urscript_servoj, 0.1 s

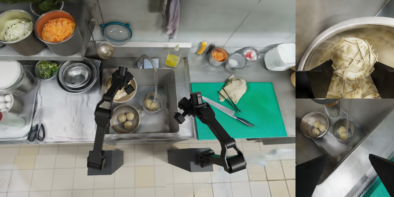R joints 14 86 51 -32 -14 -28, 309 -188 384, 32 33 -89, 71 -70 -1, 86. L joints -14 150 109 -24 0 38, 555 178 223, 40 -9 -91, -72 -64 -26, 59. Camera 57 77 1403, 30 -6 -95, -2 -100 5
servoj([0.2481, 1.4923, 0.8908, -0.5524, -0.2484, -0.4872]) # right
rq_move(1) # right
servoj([-0.2381, 2.6121, 1.8950, -0.4271, -0.0086, 0.6557]) # left
rq_move(80) # left

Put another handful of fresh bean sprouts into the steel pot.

rq_move(0) # right
servoj([-0.2384, 2.6258, 1.9110, -0.4283, -0.0090, 0.6553]) # left
rq_move(92) # left
